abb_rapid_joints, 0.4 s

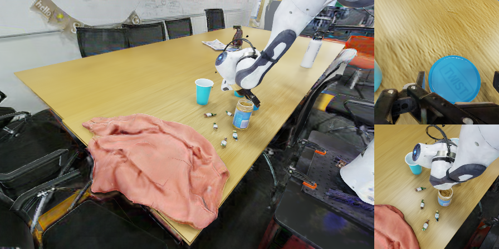R joints -4 37 -7 -111 -43 120 -38, 488 -236 34, -39 -59 -71, -84 55 0, 88. Camera 252 697 533, 46 -65 -60, -79 -61 5
MoveAbsJ [-4.1,36.7,-7.2,-111.1,-42.7,119.8,-37.7], vmax, fine, tool0;
g_MoveTo 87.8;

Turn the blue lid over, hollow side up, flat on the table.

MoveAbsJ [-5.1,39.9,-7.5,-110.2,-44.0,122.4,-36.4], vmax, fine, tool0;
